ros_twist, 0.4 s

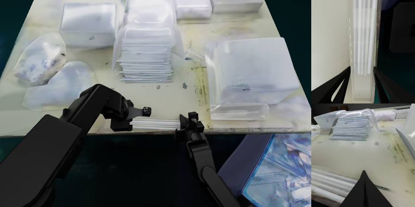R 581 9 627, 89 21 -39, 20 -98 -8, 0. L 561 211 628, 0 -20 -98, -100 1 0, 55. Camera 331 123 1280, 43 -2 -90, -2 -100 2

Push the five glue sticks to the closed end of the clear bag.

right_twist: {linear: {x: 0.001, y: 0.077, z: 0.003}, angular: {x: 0.00, y: 0.00, z: 0.01}}
right_gripper: {position: 0.000}
left_twist: {linear: {x: 0.001, y: -0.007, z: 0.000}, angular: {x: 0.01, y: 0.00, z: 0.01}}
left_gripper: {position: 0.047}
